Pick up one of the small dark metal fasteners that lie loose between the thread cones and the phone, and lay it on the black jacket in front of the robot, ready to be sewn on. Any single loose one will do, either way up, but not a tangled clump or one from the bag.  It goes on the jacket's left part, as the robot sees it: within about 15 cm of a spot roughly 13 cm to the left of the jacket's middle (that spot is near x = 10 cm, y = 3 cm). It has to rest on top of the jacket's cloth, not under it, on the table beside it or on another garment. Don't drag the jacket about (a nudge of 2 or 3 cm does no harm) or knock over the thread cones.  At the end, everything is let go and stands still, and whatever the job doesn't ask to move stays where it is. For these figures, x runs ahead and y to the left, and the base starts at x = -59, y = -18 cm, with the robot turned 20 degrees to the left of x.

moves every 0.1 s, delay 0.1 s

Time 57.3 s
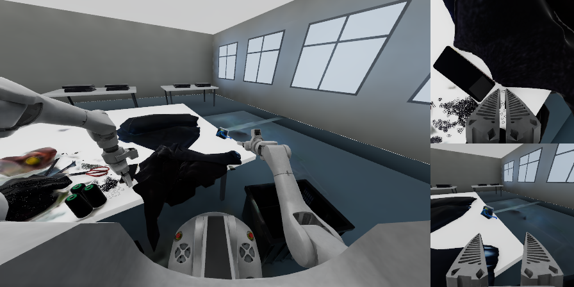C531 R557613441495543590600500506119e551593283 L379646371500600500583500445011e402508310 E500530

L501501501
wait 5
L500500500
L500498500
L500495500
L499492500
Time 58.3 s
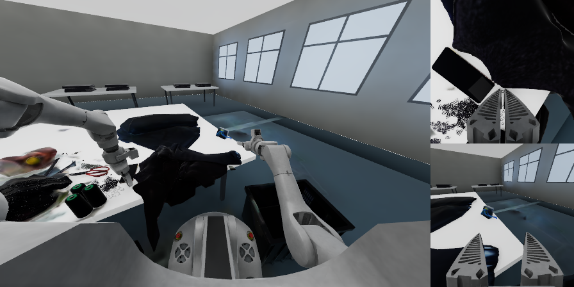C531 R557613441495543590600500506119e551593283 L380645371501600500583500444007e402507309 E500530

L497487499
L497484498
L497481499
L497480500
L496479500
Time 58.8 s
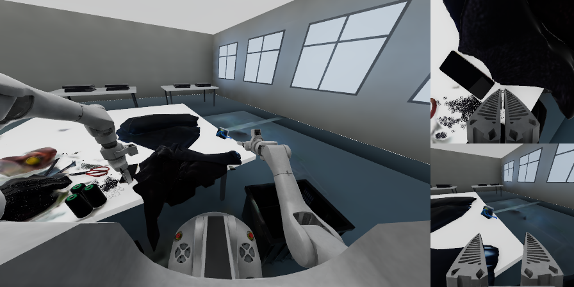C531 R557613441495543590600500506119e551593283 L381638371501600500583500444007e401503307 E500530

L497479500
L497481500
L497482499
L497486499
L497488499
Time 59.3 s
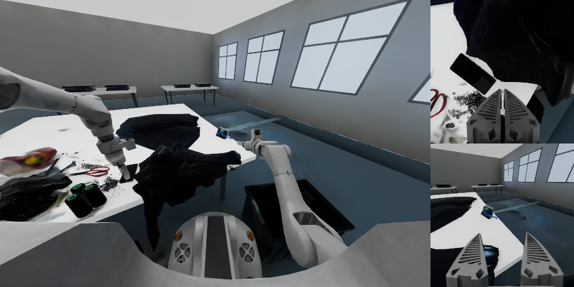C531 R557613441495543590600500506119e551593283 L381630371501600500583500444007e401498305 E500530

L496492499
L496494499
L497496499
L497497499
L497499498
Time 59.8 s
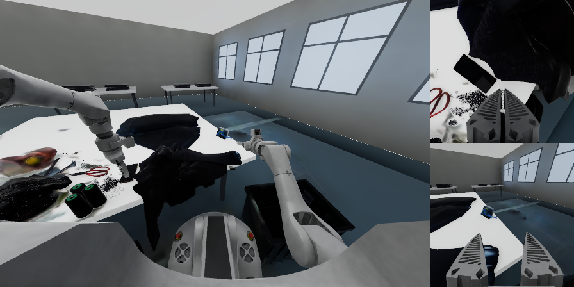C531 R557613441495543590600500506119e551593283 L380628372501600501583500444007e400497305 E500530

L497499498
L497499498
L498499499
hold
hold
